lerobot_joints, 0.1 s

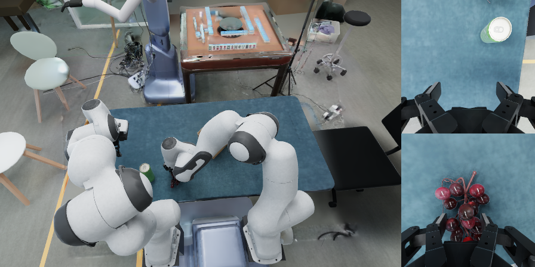R joints 17 29 34 -129 -30 150 50, 310 179 32, -2 1 -100, -35 -94 0, 51. L joints 13 -20 14 -146 6 126 65, 374 439 249, 0 -1 -100, -100 -4 0, 85. Camera -181 38 1169, 56 -1 -83, -5 -100 -2
{"right_j1.pos": 17.5, "right_j2.pos": 29.2, "right_j3.pos": 33.6, "right_j4.pos": -129.1, "right_j5.pos": -30.3, "right_j6.pos": 150.3, "right_j7.pos": 50.2, "right_grip.pos": 60, "left_j1.pos": 12.7, "left_j2.pos": -19.8, "left_j3.pos": 14.1, "left_j4.pos": -145.8, "left_j5.pos": 5.6, "left_j6.pos": 126.3, "left_j7.pos": 64.9, "left_grip.pos": 100}

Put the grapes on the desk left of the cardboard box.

{"right_j1.pos": 18.6, "right_j2.pos": 28.6, "right_j3.pos": 33.1, "right_j4.pos": -129.0, "right_j5.pos": -31.2, "right_j6.pos": 149.8, "right_j7.pos": 51.1, "right_grip.pos": 90, "left_j1.pos": 12.7, "left_j2.pos": -19.8, "left_j3.pos": 14.1, "left_j4.pos": -145.8, "left_j5.pos": 5.6, "left_j6.pos": 126.3, "left_j7.pos": 64.9, "left_grip.pos": 100}
